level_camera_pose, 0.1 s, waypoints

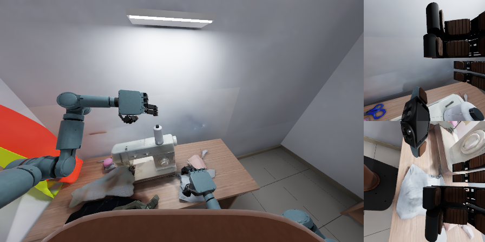R 20 602 279, -39 92 -5, -11 -10 -99, 81, tips -74 -62 116, -96 -156 118, -73 -169 115, -14 -82 62, 5 -92 52. L -215 276 490, -30 67 68, 86 -13 50, 82, tips -75 66 113, -92 161 115, -68 172 112, -12 82 59, 8 92 53. Base. Camera 711, 0 55 84, 100 1 0
R505650320461592495489490401081t500500500i500500500m500500500r500500500l500500500 L446569372470567568586487550082t500500500i500500500m500500500r500500500l500500500 B500500500

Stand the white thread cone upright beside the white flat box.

R505650320460592495488490401083i501502500m500501500 L465572362491578562592483534084t501500500i500499500r500500499l500500499 B500500496
